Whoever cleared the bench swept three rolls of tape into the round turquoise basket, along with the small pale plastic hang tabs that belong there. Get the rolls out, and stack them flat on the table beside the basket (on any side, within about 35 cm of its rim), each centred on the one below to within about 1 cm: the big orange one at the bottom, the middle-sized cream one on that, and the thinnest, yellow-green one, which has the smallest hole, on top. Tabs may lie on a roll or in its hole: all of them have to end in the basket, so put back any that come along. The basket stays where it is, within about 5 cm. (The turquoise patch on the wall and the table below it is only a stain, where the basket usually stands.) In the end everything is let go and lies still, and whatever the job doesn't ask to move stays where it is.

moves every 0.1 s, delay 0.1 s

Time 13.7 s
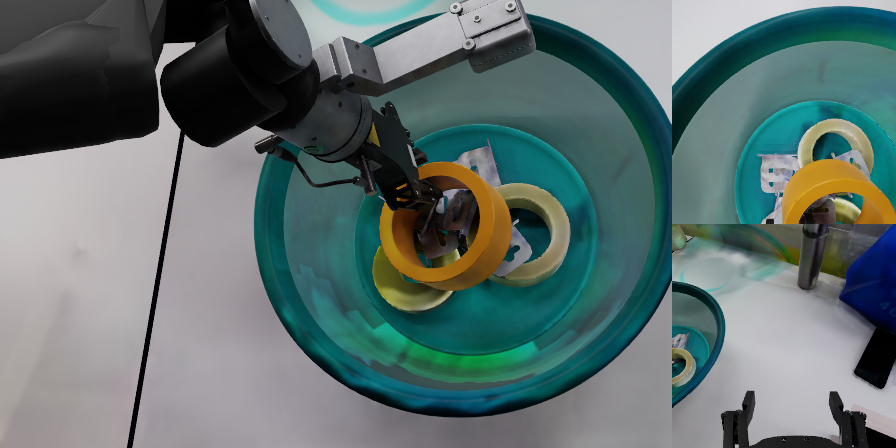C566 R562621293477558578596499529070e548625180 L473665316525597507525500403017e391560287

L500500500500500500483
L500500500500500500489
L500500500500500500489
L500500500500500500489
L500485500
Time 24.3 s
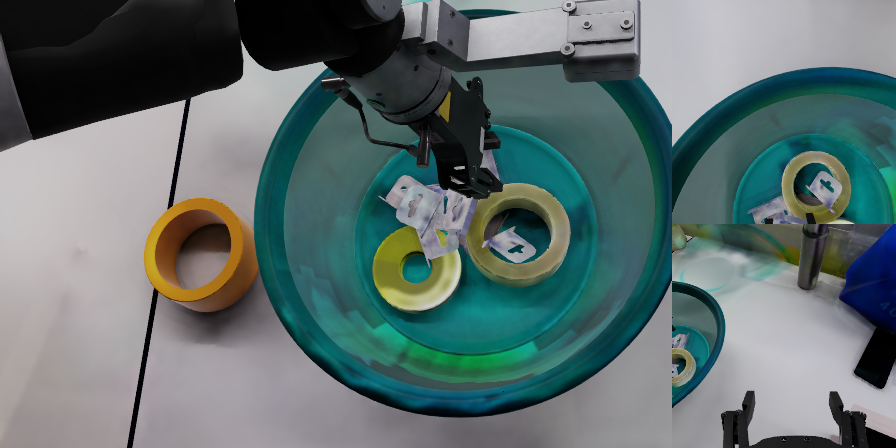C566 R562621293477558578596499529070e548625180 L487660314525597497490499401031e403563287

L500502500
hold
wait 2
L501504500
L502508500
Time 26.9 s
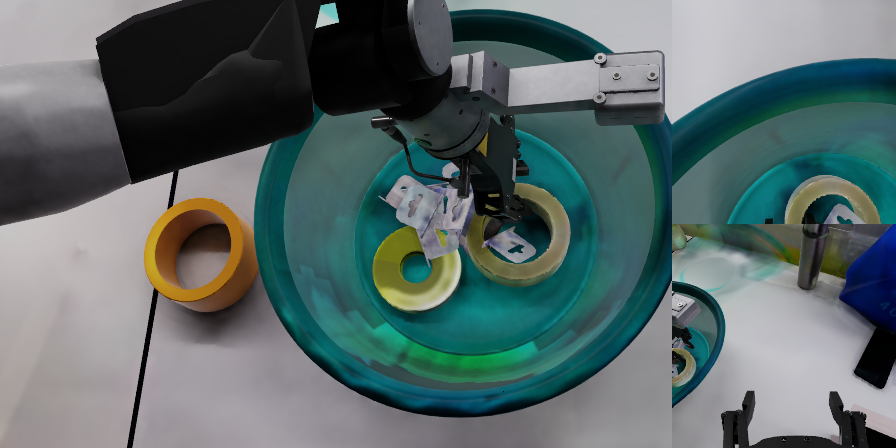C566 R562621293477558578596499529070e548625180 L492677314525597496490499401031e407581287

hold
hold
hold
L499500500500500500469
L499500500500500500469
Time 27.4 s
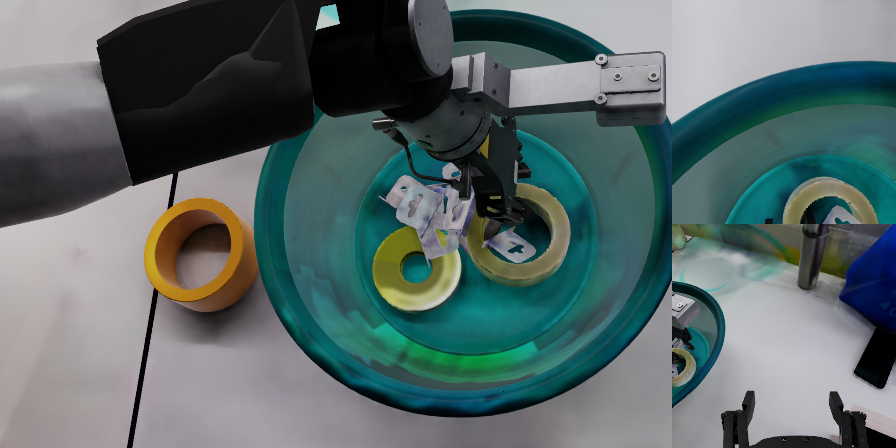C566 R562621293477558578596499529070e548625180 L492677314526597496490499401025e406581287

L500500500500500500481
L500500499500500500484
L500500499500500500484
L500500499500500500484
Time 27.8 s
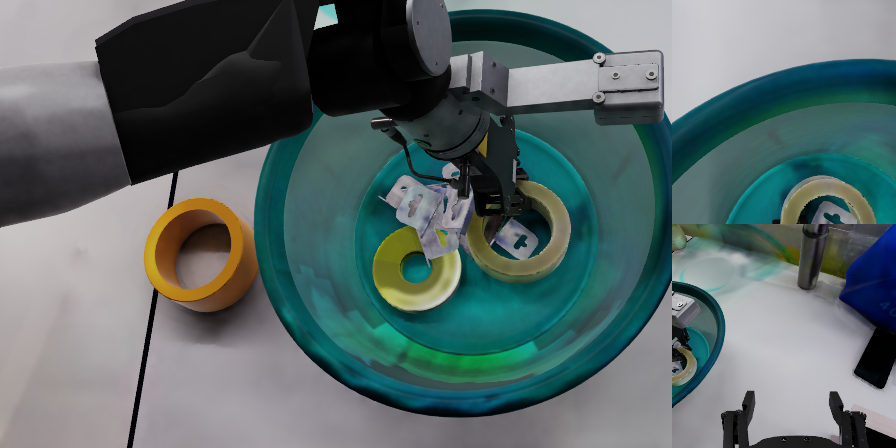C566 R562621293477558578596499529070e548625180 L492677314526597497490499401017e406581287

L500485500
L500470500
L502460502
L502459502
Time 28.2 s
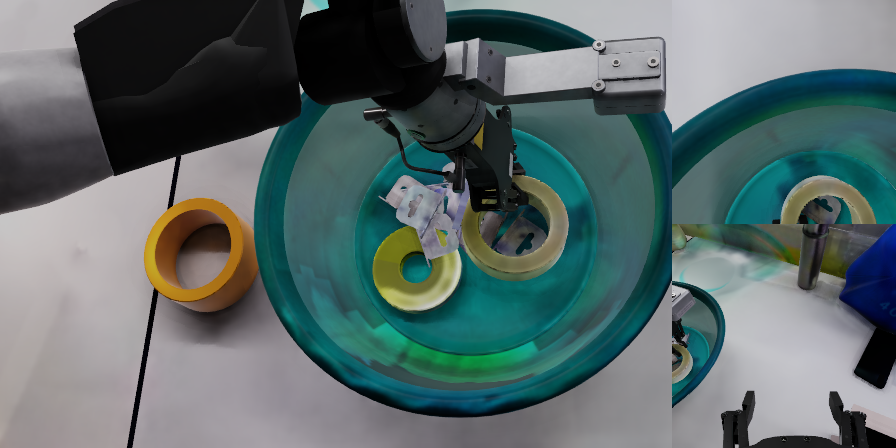C566 R562621293477558578596499529070e548625180 L492670314525597496490498400017e405578288

L502475502
L502489502
hold
hold
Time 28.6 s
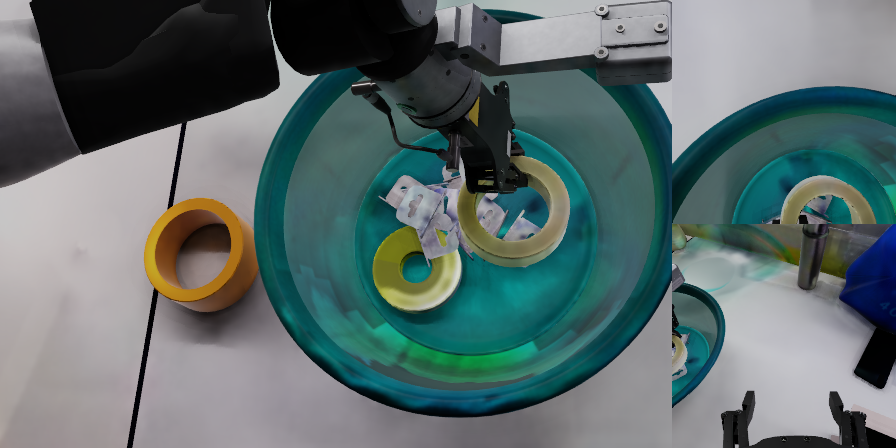C566 R562621293477558578596499529070e548625180 L492662314525597496490499401017e404573288

hold
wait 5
L496496500500501499490
L492492500
L475481501501503499490
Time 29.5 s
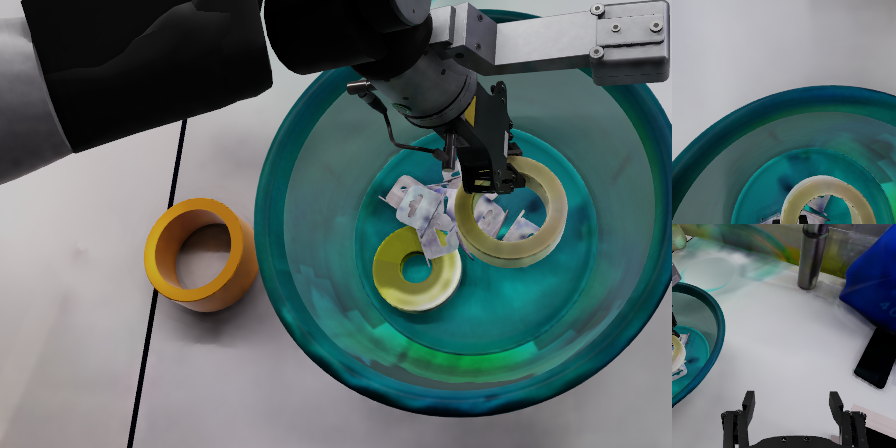C566 R562621293477558578596499529070e548625180 L491661314526597496489499401017e401571288

L459472499500505499490
L457473502501505499490
L462480501501504499490
L466484499500504499490
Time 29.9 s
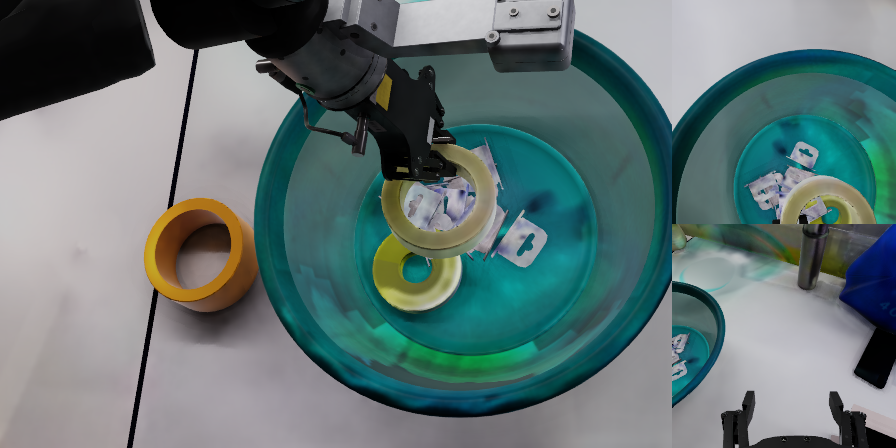C566 R562621293477558578596499529070e548625180 L476651314528596494482499402017e387564287

L477490500
L477490501501503500490
L471489498500505499490
L464487501500505499490
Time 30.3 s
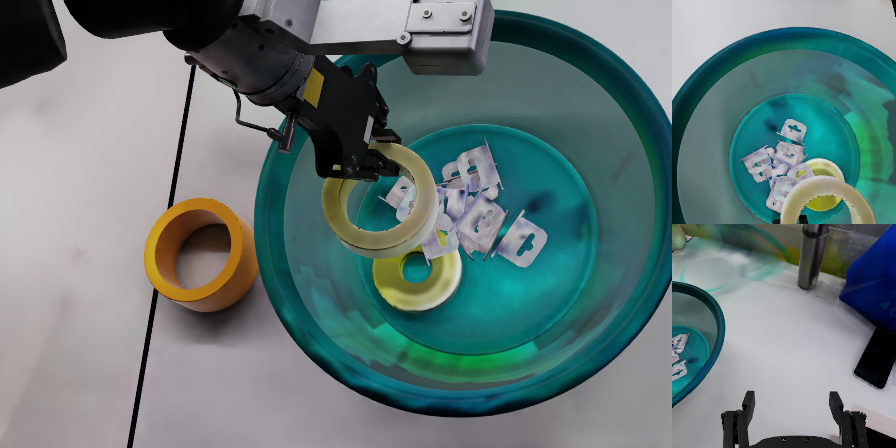C566 R562621293477558578596499529070e548625180 L467646313528596493478500402017e378559285

L475492501
L476493500500503499490
L470493498500505499490
L462492500500504499490
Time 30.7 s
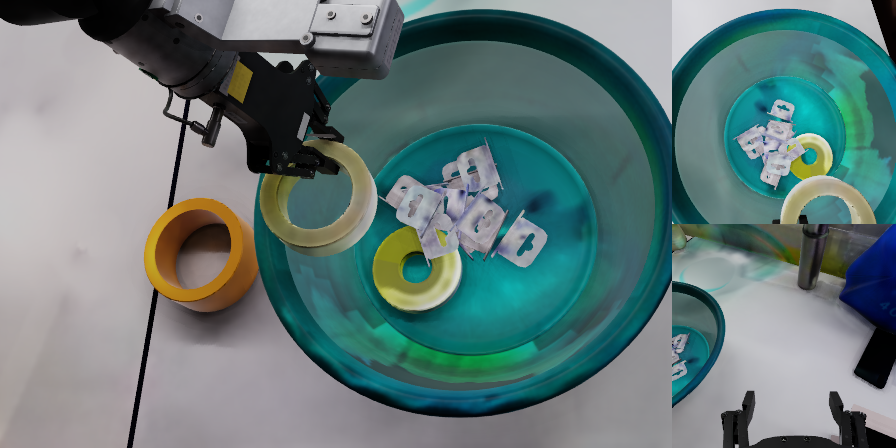C566 R562621293477558578596499529070e548625180 L454642314529595491471500404017e367556281

L475495500
L475498500500503499490e484493489
L469499498500505499490e480493486
L460500500501504500490
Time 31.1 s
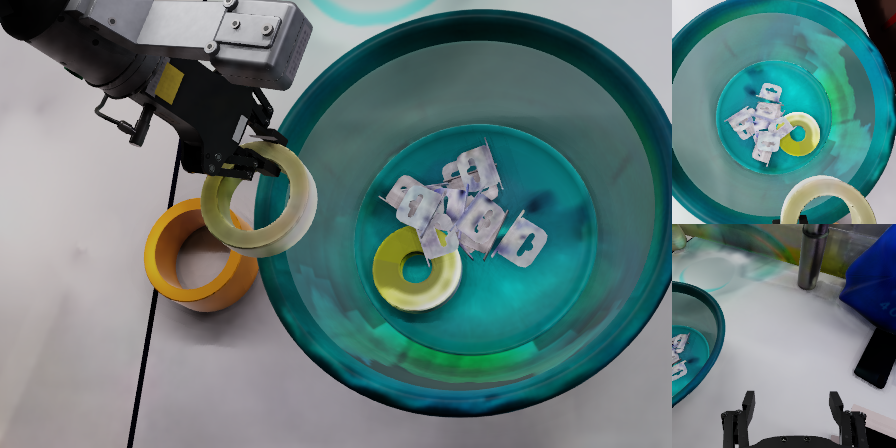C566 R562621293477558578596499529070e548625180 L444641313530595489467500406017e360554277

L474500500
L476506499500503499490
L471511498499505499490
L467514498499503499490
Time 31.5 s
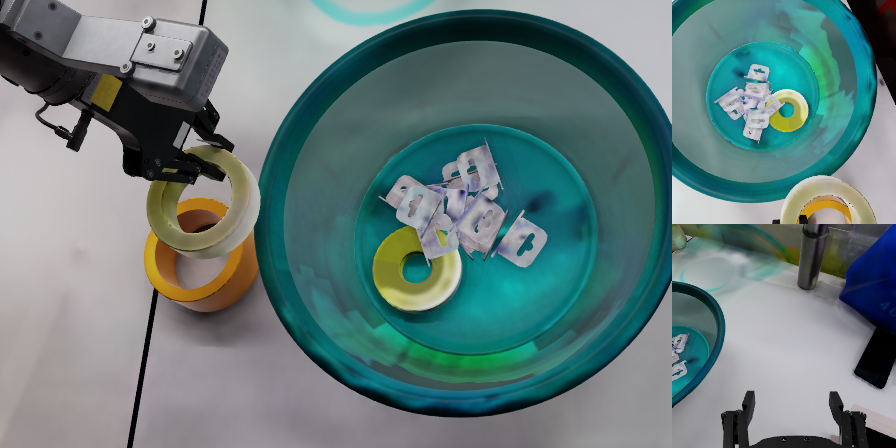C566 R562621293477558578596499529070e548625180 L433641314531595489461502408017e352554272

L472521500500503499490
L476529499499504499490
L481529498
L488527499499501500490
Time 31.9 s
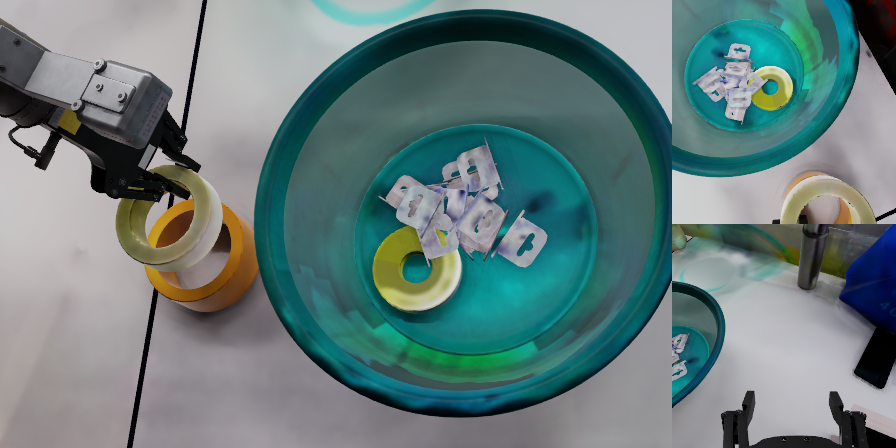C566 R562621293477558578596499529070e548625180 L423650314531594487456502410017e347557269

L493526499500502500490
L495524499
L496520498499502500490
L497516499
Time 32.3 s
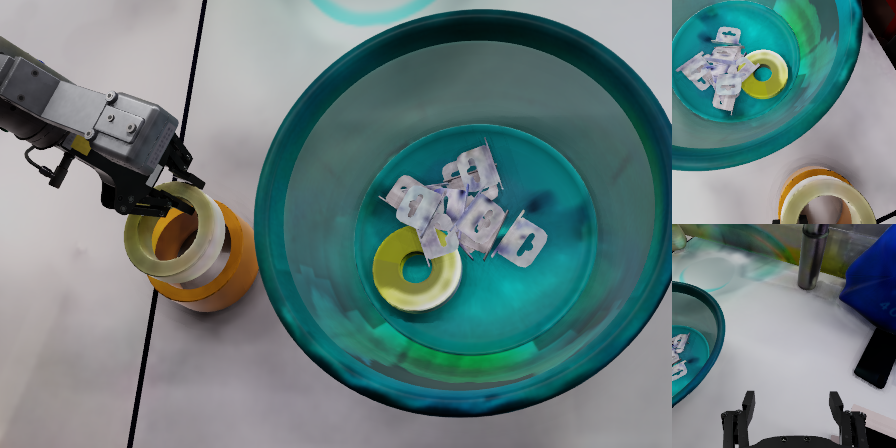C566 R562621293477558578596499529070e548625180 L420659314532594486454502411017e347561270

L497514500
L498511500
L498509499e498509501
L499509499e498510500
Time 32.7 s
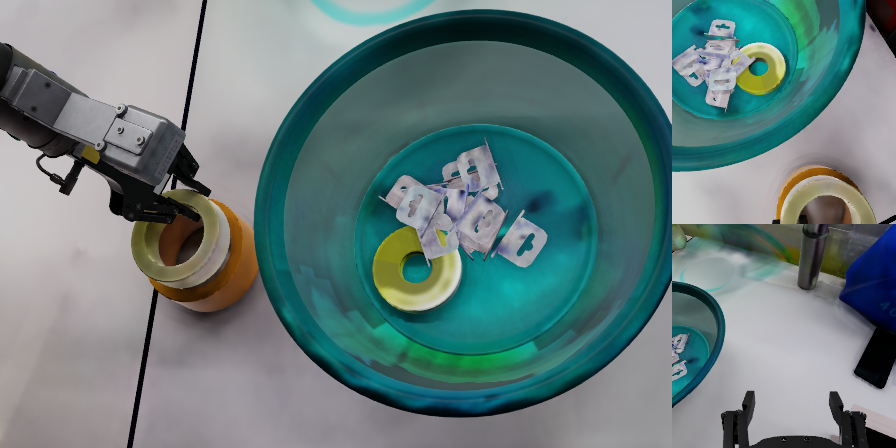C566 R562621293477558578596499529070e548625180 L419663314532594486453502412017e348563271

L499508499
L499508500
L499507501
L500505500
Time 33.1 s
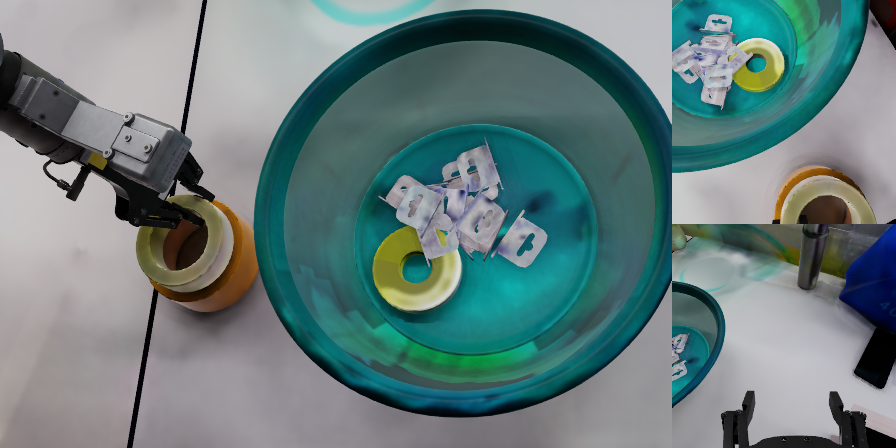C566 R562621293477558578596499529070e548625180 L419666314532594485454502411017e347565271

L500503500
hold
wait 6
L499500500500501500524
L500500500500501500524
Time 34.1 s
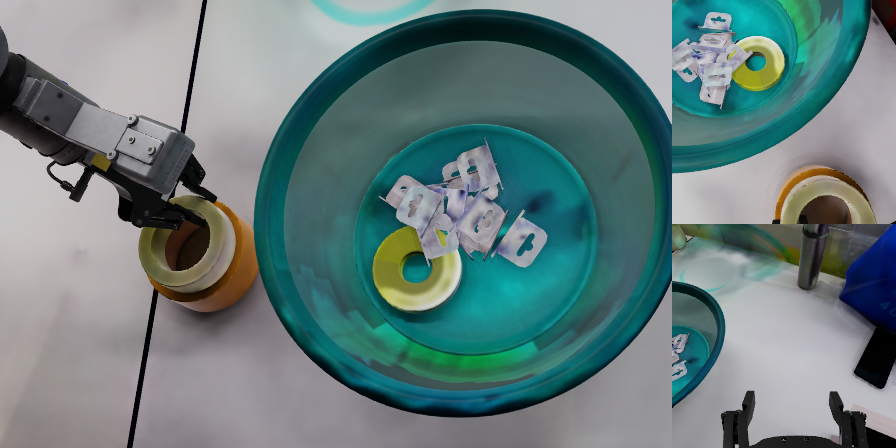C566 R562621293477558578596499529070e548625180 L419666314532594485453502412019e348566272

L500500499500500500520
hold
hold
hold
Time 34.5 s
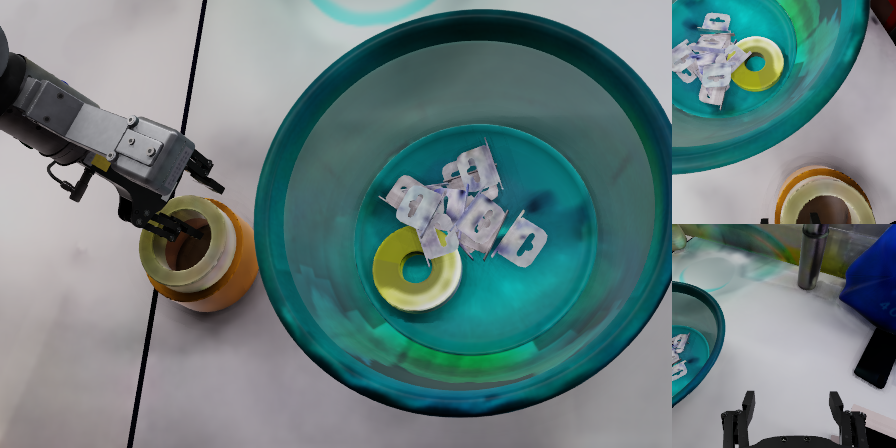C566 R562621293477558578596499529070e548625180 L419666313531594485453502412040e347566271

hold
L496489502
L492478504
L497473504501499500500
L503473502501497501500
L513473497501496503500
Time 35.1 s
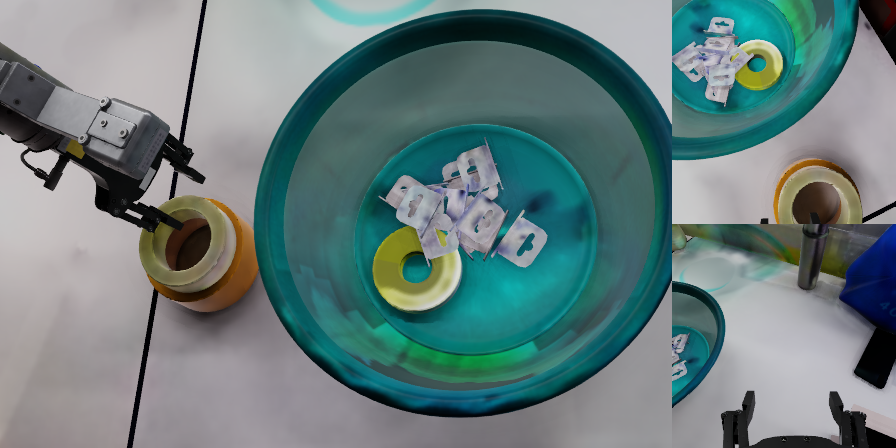C566 R562621293477558578596499529070e548625180 L417658314530594485455501411040e346562270

L520471494501495504500
L528475490501495504500
L532479489502494504500
L533482487502494505500
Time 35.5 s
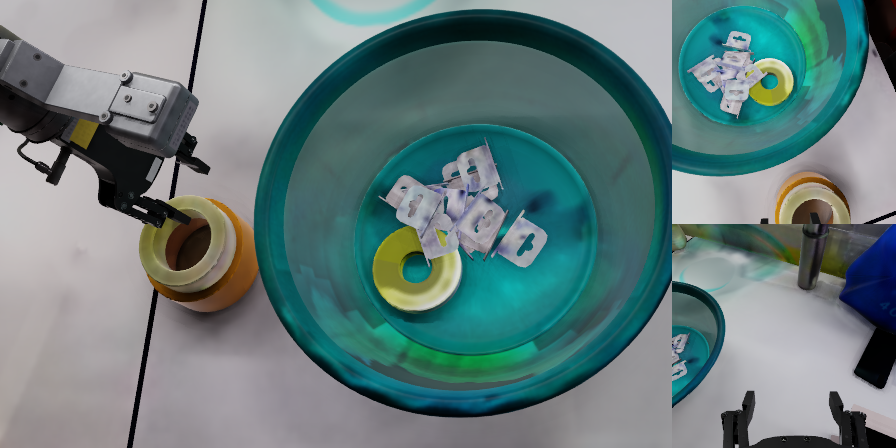C566 R562621293477558578596499529070e548625180 L425650311526596489463499407040e348558270

L534485487502493506500e522484512
L535489487502493506500
L535491486502494506500
L536494485501493506500
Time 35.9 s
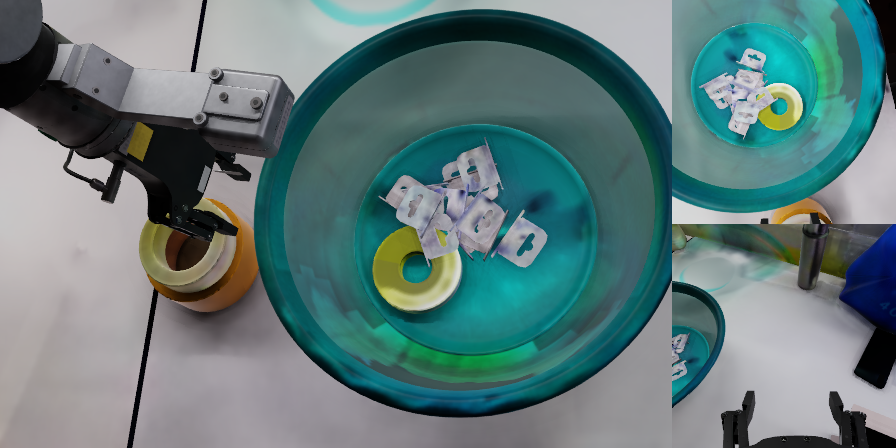C566 R562621293477558578596499529070e548625180 L437645306519598494475499403040e357553275

L536498485501493506500
L536501485501493506500
L536506485501493505500
L536510485501493505500e541506516
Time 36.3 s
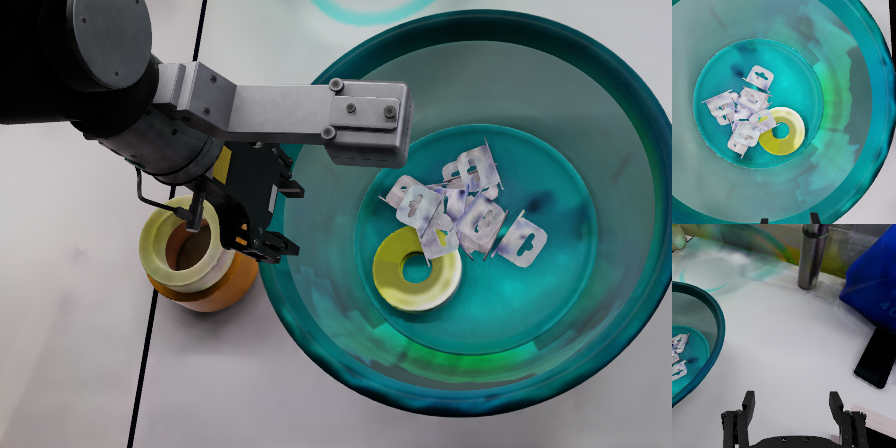C566 R562621293477558578596499529070e548625180 L452644299510600499489500401040e372554282

L535512484500493505500e547495512
L528517491502494506500
L523521494502494505500
L518521492500495504500e535499503
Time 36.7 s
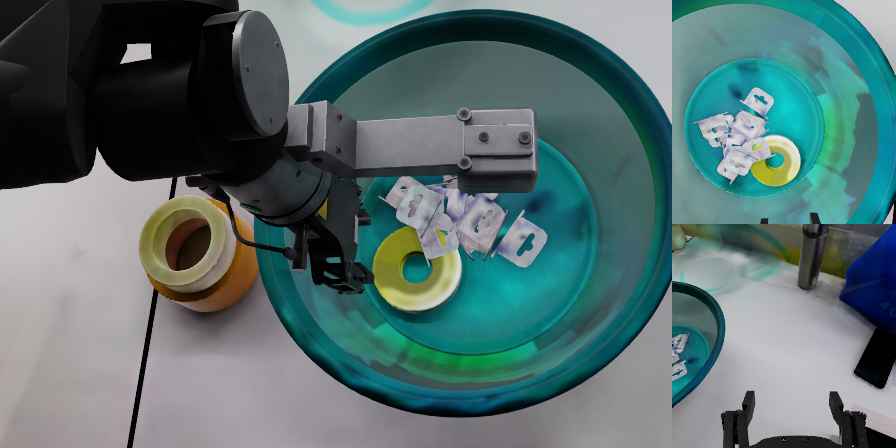C566 R562621293477558578596499529070e548625180 L463650294504600500499500400040e386555286

L511519495501497503500e529493500
L505516502502498503500
L502514501501498502500
L503512500500498501500e517490497
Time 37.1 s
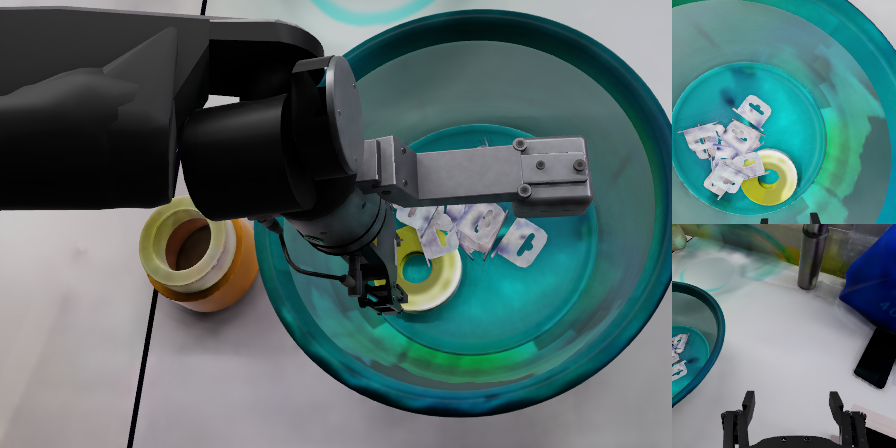C566 R562621293477558578596499529070e548625180 L467657293500600501503501400040e396555286

L503510499500498501500e519486495
L501506504
L501506502
L502507500500499501500e512495497
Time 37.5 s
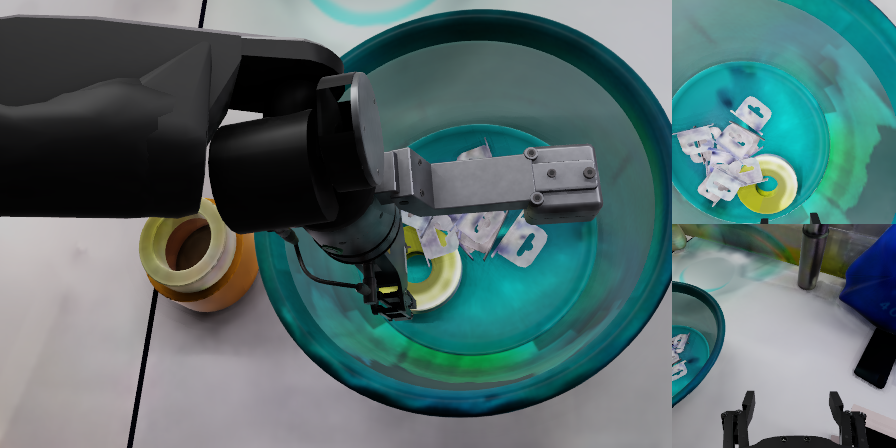C566 R562621293477558578596499529070e548625180 L467661292498600501506501400040e402552285

L502508499e514495497
L502505502
L501502501
hold
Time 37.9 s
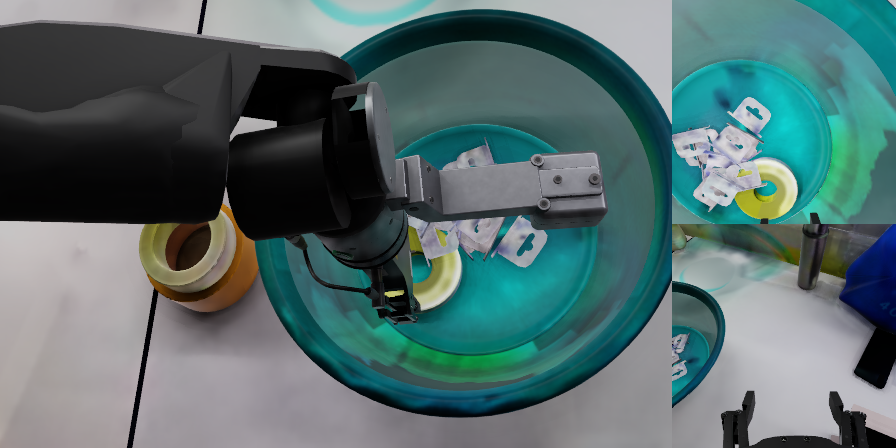C566 R562621293477558578596499529070e548625180 L468663292497600501506501400040e404551284

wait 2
L502504500
L502508499500499501500
L501510497
L500510497
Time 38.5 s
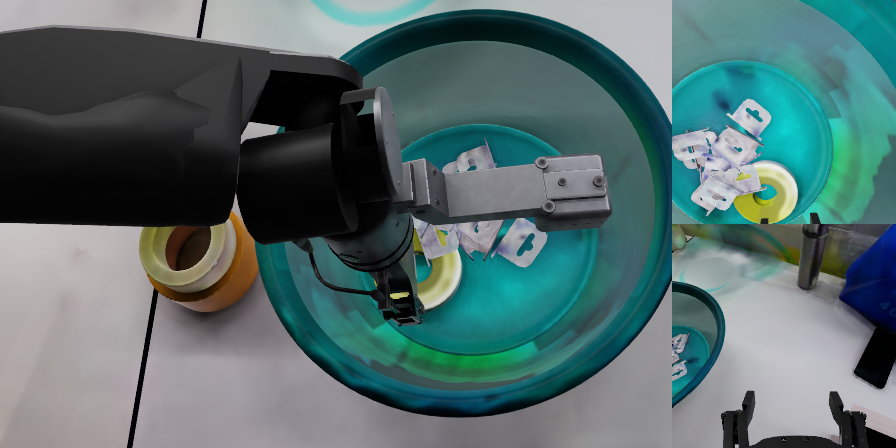C566 R562621293477558578596499529070e548625180 L468665292497600501507501400040e405552284

L500510497
L501510497
L501510497499500500500
L501510498
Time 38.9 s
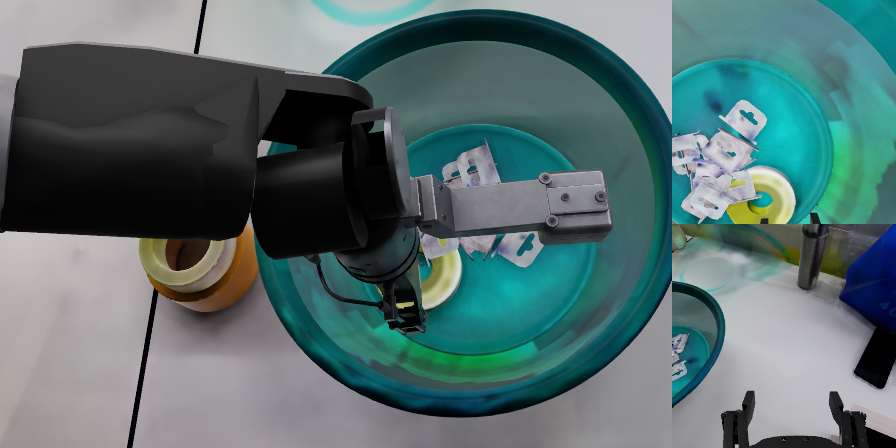C566 R562621293477558578596499529070e548625180 L468670291497600501507501400040e407555285

L500511499
L500511499
L500510500499500501500
L500510500
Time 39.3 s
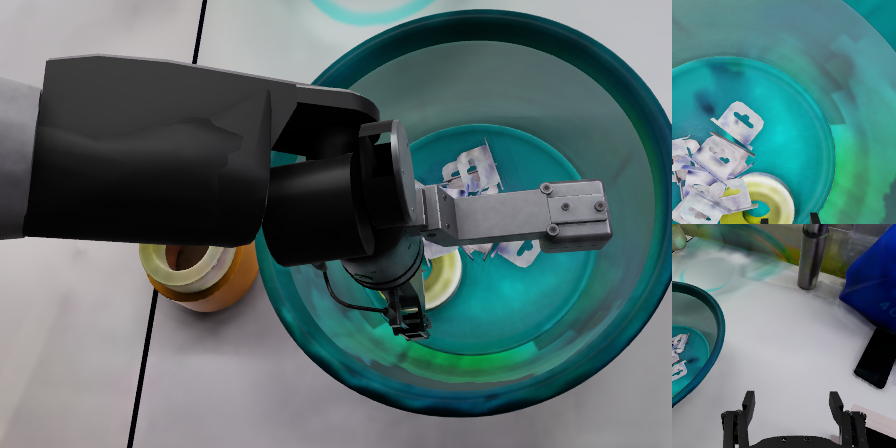C566 R562621293477558578596499529070e548625180 L468674290496600500507500400040e408558286

L500510499e498514503
L500511499e497515504
L500506502
L500502506
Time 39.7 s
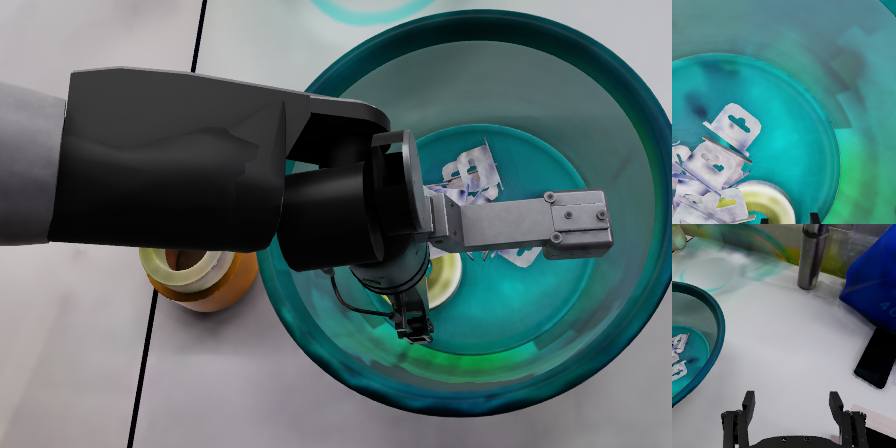C566 R562621293477558578596499529070e548625180 L468677290496600500507500400040e408562286

L499500507
L499503503
L499506501
L499507500
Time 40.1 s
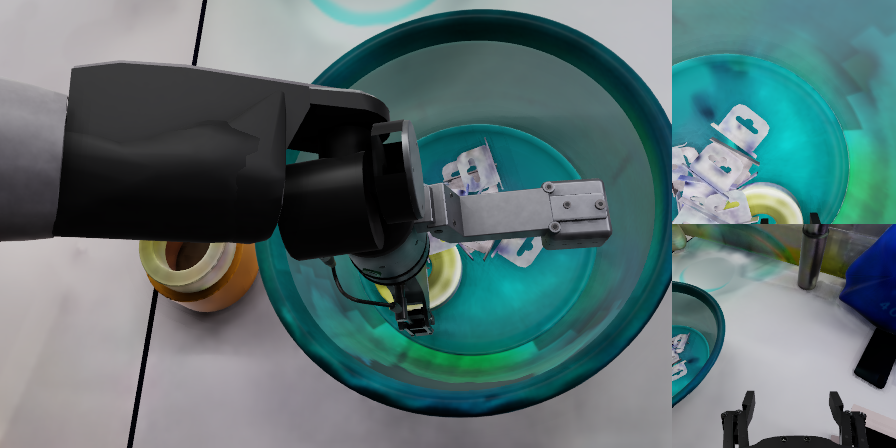C566 R562621293477558578596499529070e548625180 L468678292496600499507500400040e408563287

L500507500
L500504500
Le498506501
Le497505501
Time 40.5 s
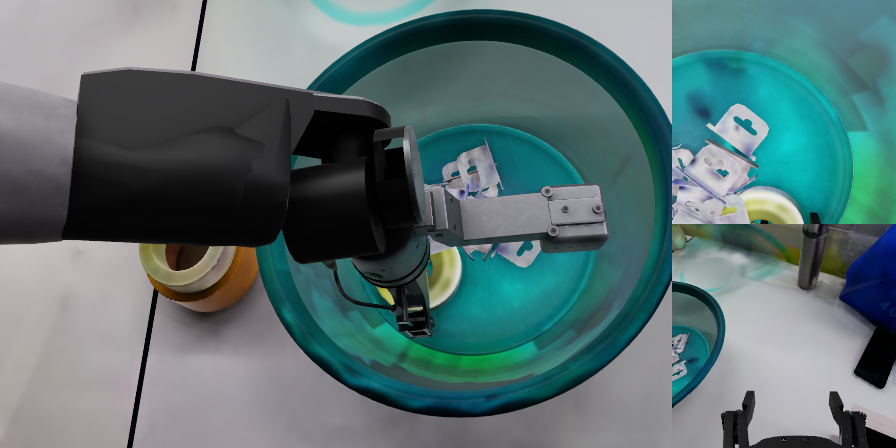C566 R562621293477558578596499529070e548625180 L468680292496600500507500400040e408564287

hold
hold
hold
hold
L500500501500500500460
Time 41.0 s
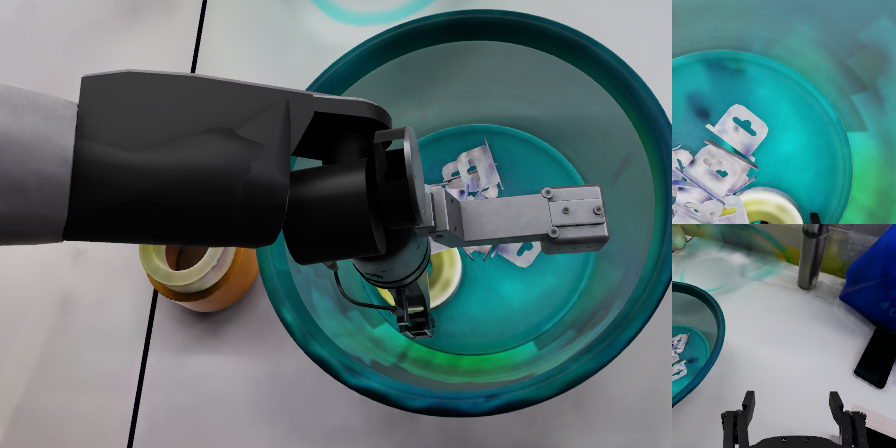C566 R562621293477558578596499529070e548625180 L468680292496600499507500400040e407565287

L500500500500500500460
L500500499499500500472
L500500499500500500472
L500500500500500500472
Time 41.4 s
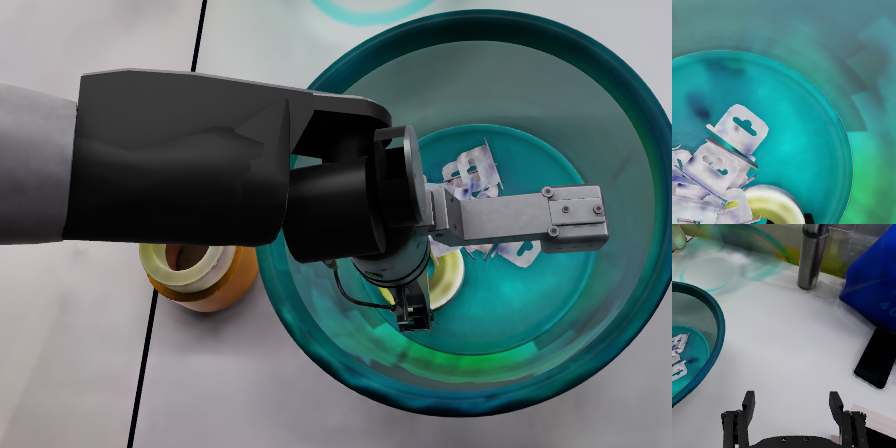C566 R562621293477558578596499529070e548625180 L468680292496600499507500400029e407565287

L501493499498499499490
L501485500496497497490
L502482502494493494490
L502483502491490492490
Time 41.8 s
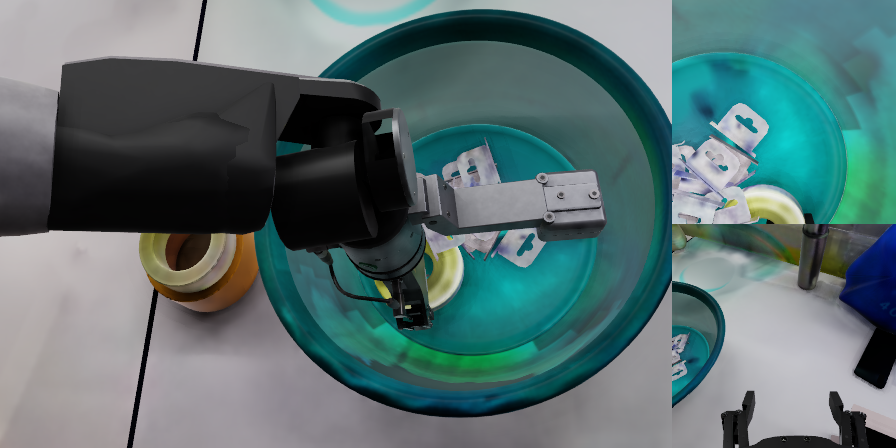C566 R562621293477558578596499529070e548625180 L468676292500600493512493401029e403564287

L502485503489489490490
L503486505489488490490
L502488505489488491490e481496499
L502490503489488490490e484497499
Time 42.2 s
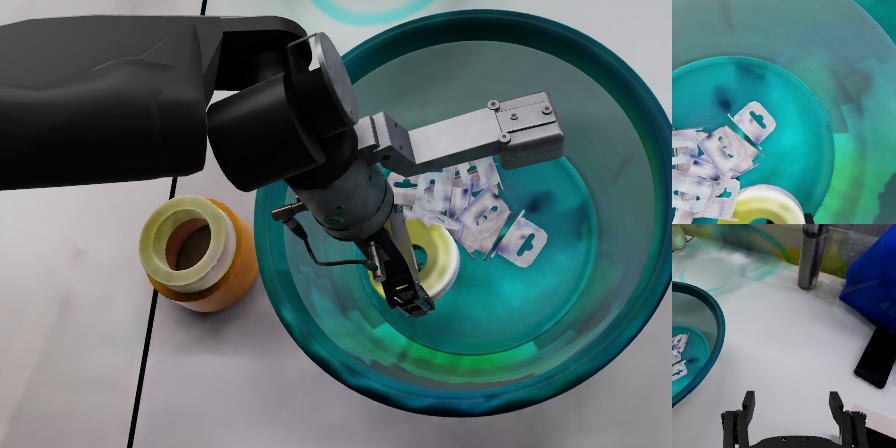C566 R562621293477558578596499529070e548625180 L470671291513597479524476406029e395564288

L499492507490488491490
L499493506490488491490
L501495504489488491490
L501495504489488491490
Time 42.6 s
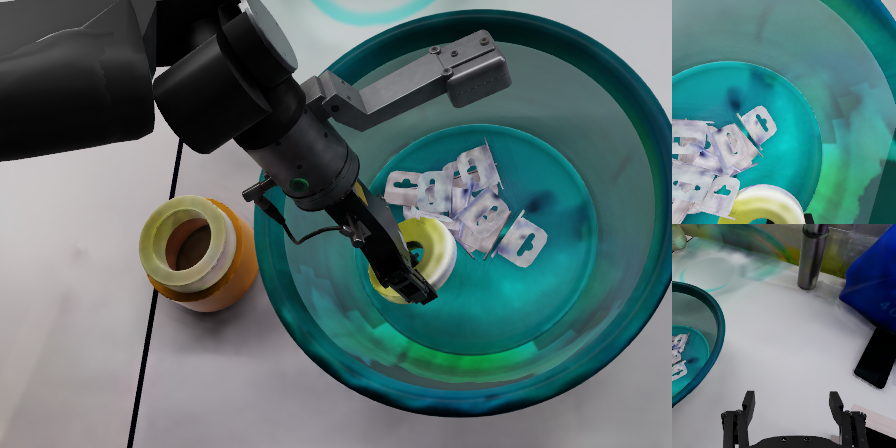C566 R562621293477558578596499529070e548625180 L470667292532588466535456418029e386565288

L501496505489488491490
L500497504489488490490
L500499503493493494490e492504499
L499500502498498498490e500498500
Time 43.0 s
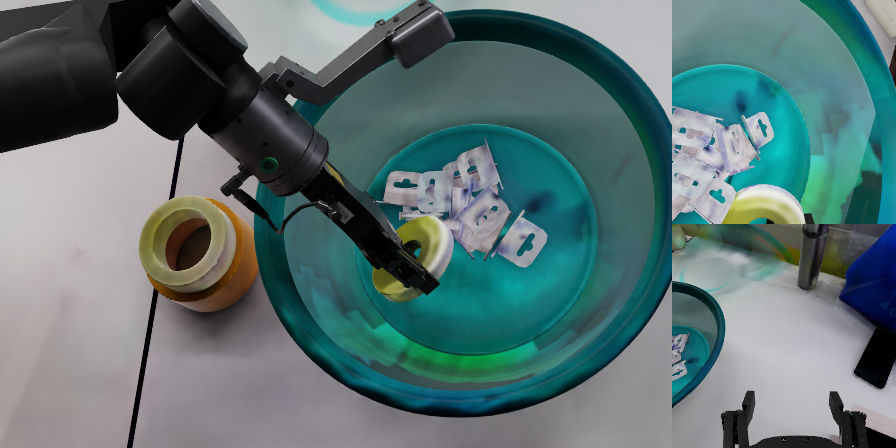C566 R562621293477558578596499529070e548625180 L471666293547578460541440431029e381569287

hold
hold
hold
hold
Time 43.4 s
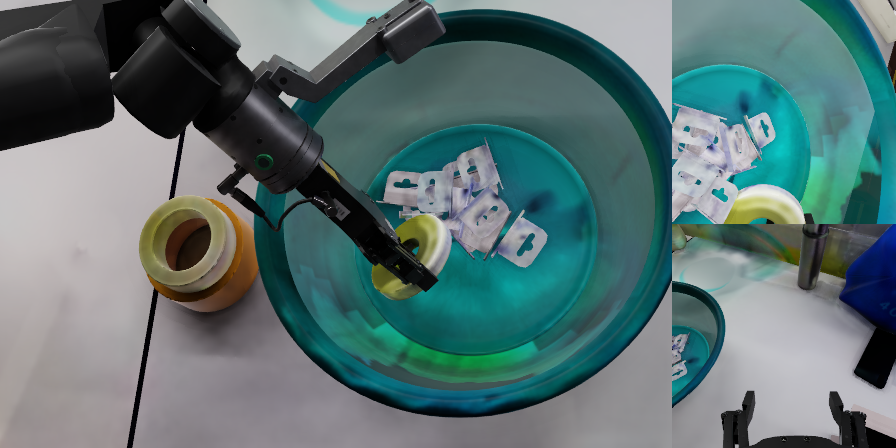C566 R562621293477558578596499529070e548625180 L471666294547578460540440431029e380568287

L500489500502501502490
L499477500503503503490
L495460501506505505490
L490451502508506506490
L483453503510507506490
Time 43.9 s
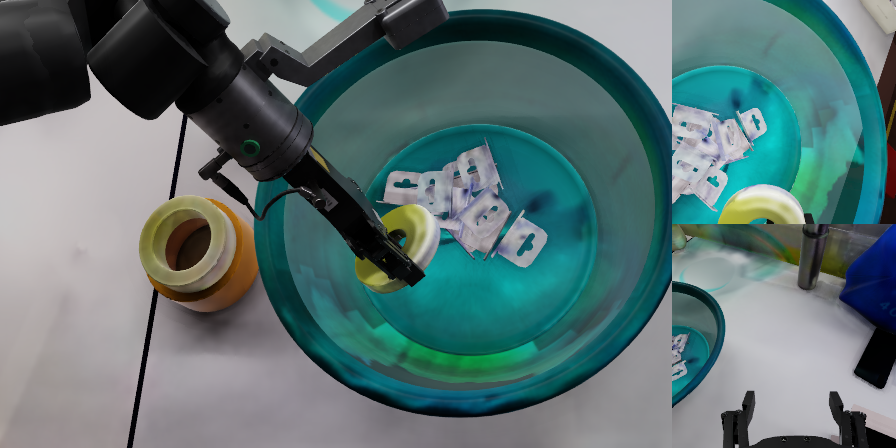C566 R562621293477558578596499529070e548625180 L469655294540583462540447426029e380560286

L477460504510507507490e496453483
L470472504510507507490e495458482
L465481505510507508490
L477490502505504505490
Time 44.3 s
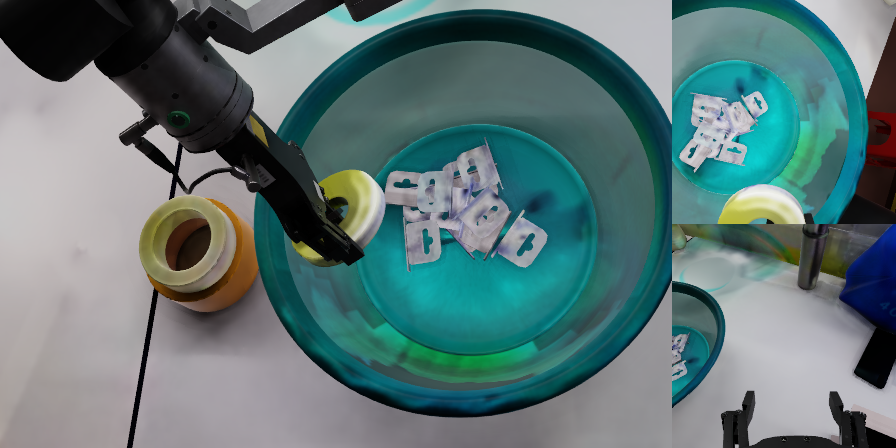C566 R562621293477558578596499529070e548625180 L457641295527592472536463414028e377544280

L477496502505503505490
L468500502507505506490
L467500502507505506490e489485487
L469504501507505506490e491487488
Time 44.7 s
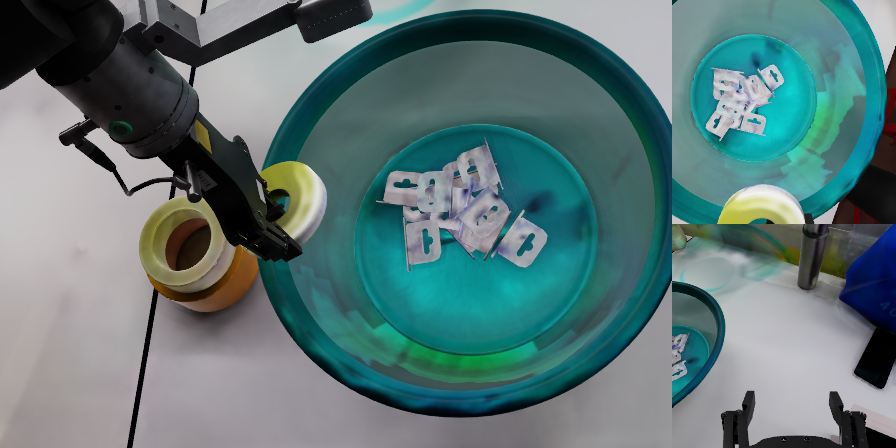C566 R562621293477558578596499529070e548625180 L448640296520595478533472410028e373540276

L466509503508506507490
L468510501507505506490
L470512501507505505490
L469516501507505506490
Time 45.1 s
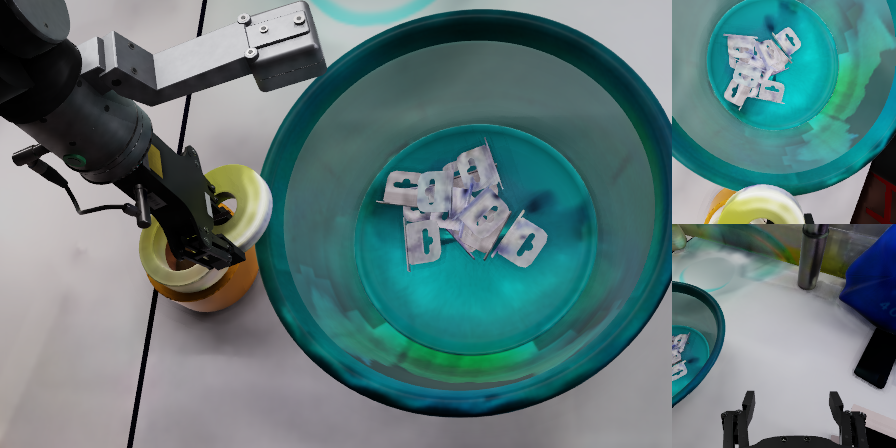C566 R562621293477558578596499529070e548625180 L433644298509599489526487404028e368537272

L469517500506505506490
L471519500506505505490e483512498
L475520501505504504490e482516500
L480519497503503504490
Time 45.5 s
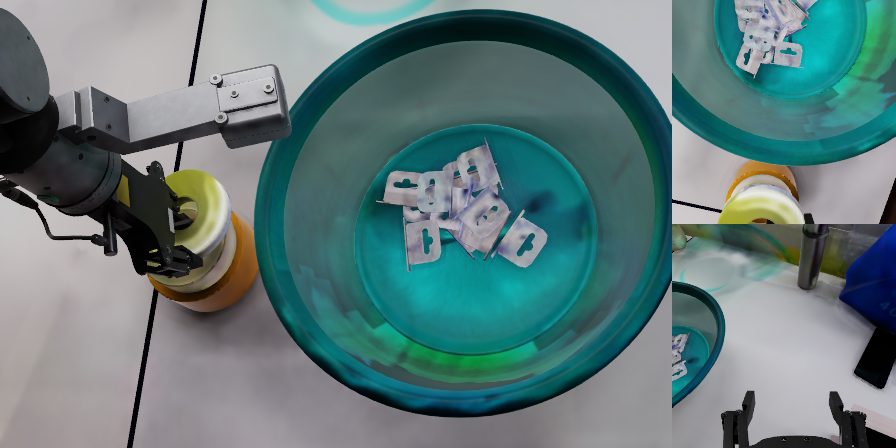C566 R562621293477558578596499529070e548625180 L423651300501600498520498402028e363538271

L484515498502502503490
L488514498502501502490e490514502
L491513499502501502490e490516503
L495512497
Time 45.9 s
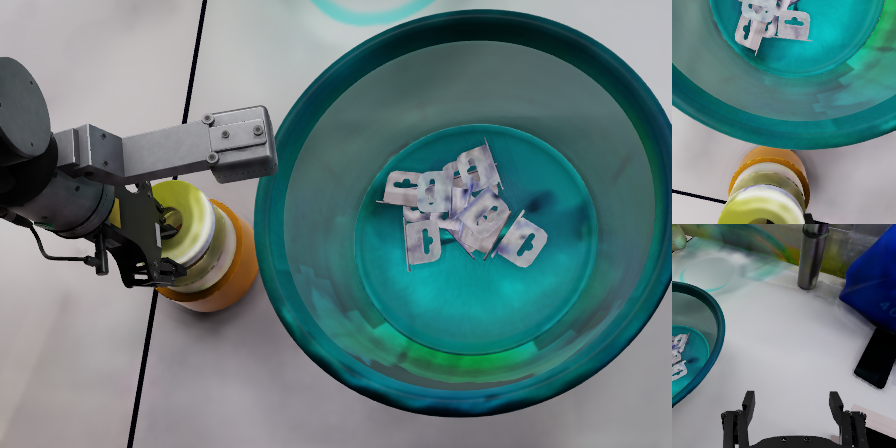C566 R562621293477558578596499529070e548625180 L417657300497600502517503401028e359543272

L497509499
L497508500501501500490
L497507501
L499508499e495512503
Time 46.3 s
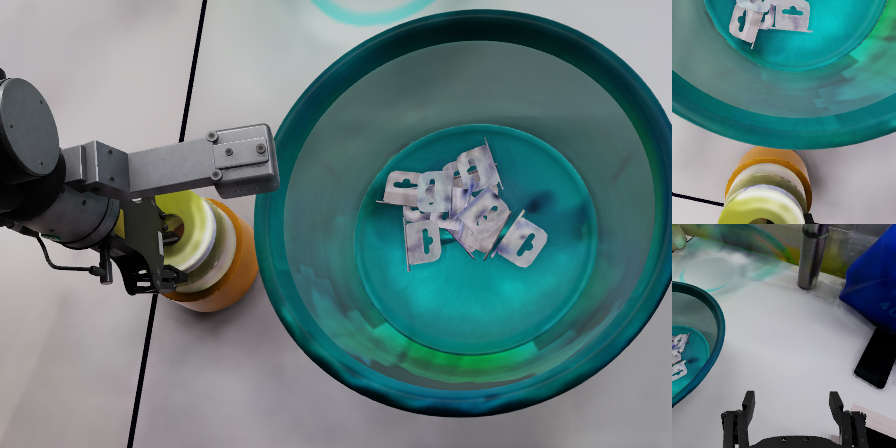C566 R562621293477558578596499529070e548625180 L415660300496600503515504401028e358546273

L500508499e495514503
L500507499
L500503501
L499501502
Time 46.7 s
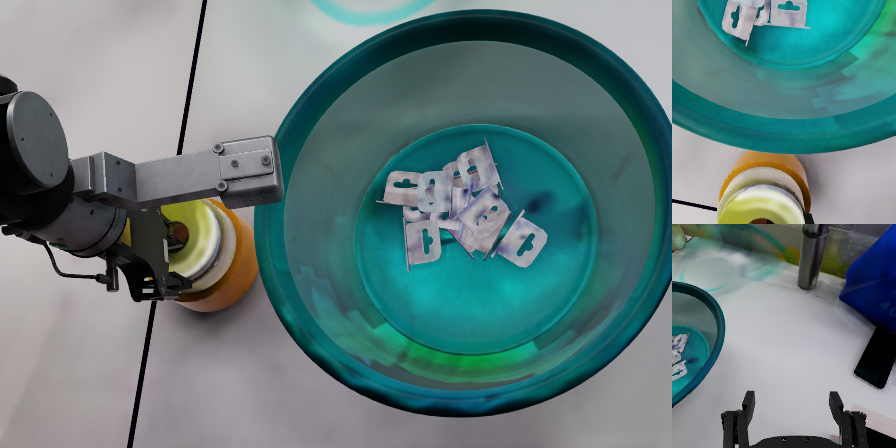C566 R562621293477558578596499529070e548625180 L415663299496600503515504401028e357549273

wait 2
L499501501500499500514
L499501501500499500509
L499501501500500501507
hold
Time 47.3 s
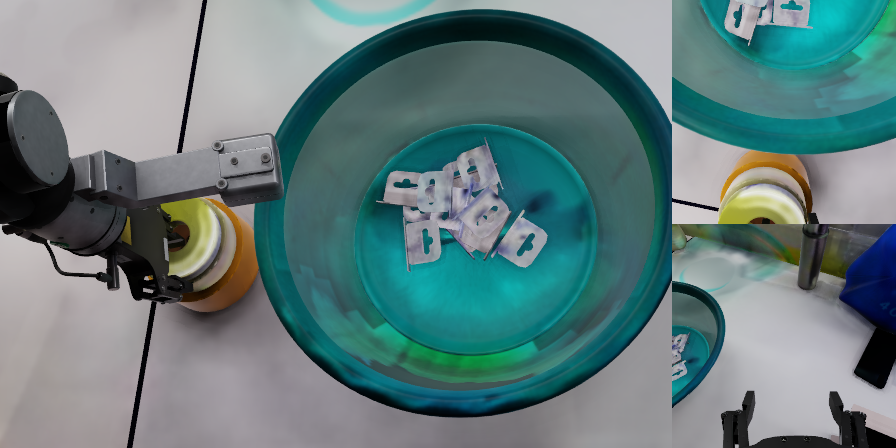C566 R562621293477558578596499529070e548625180 L415663299496600503515504401037e357549274

hold
hold
L501490499
L502480499
